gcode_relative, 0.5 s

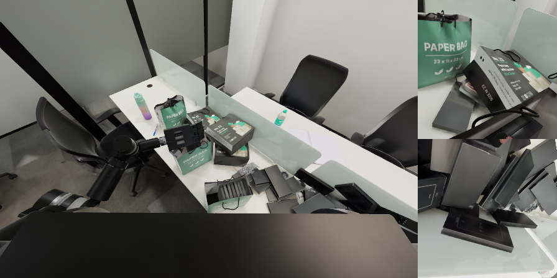R 101 -658 335, -6 64 -76, 99 10 1, 102, tips -35 87 165, 25 195 216, 23 222 191, 22 241 160. L 625 134 263, 0 -48 -88, -85 45 -25, 92, tips -29 -95 161, 7 -193 197, 2 -217 171, 1 -235 140. Base. Camera 113 1 947, 59 0 -81, 1 -100 0

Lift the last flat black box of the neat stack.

T1 G91 G1 X0.0 Y0.0 Z0.0 A0.0 B0.0 C0.0 S101.5
T2 G91 G1 X-9.6 Y-6.6 Z40.3 A0.1 B-0.3 C-1.8 S101.7
T2 M100 (index) 9.9 -7.1 4.8
T2 M100 (middle) 9.9 -7.8 4.8
T2 M100 (ring) 9.4 -7.7 4.2
